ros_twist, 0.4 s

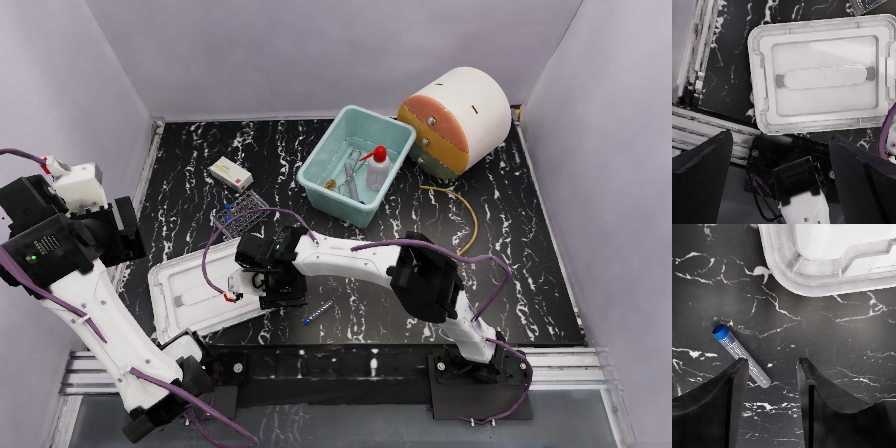R 149 105 61, -4 21 -98, 98 21 0, 36. L 140 378 327, 61 18 -77, 28 -96 0, 67. Camera -179 -1 949, 50 1 -86, 0 -100 -1

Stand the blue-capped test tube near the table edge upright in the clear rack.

right_twist: {linear: {x: -0.021, y: -0.020, z: -0.005}, angular: {x: -0.15, y: 0.08, z: 0.12}}
right_gripper: {position: 0.036}
left_twist: {linear: {x: 0.000, y: 0.000, z: 0.000}, angular: {x: 0.00, y: 0.00, z: 0.00}}
left_gripper: {position: 0.068}
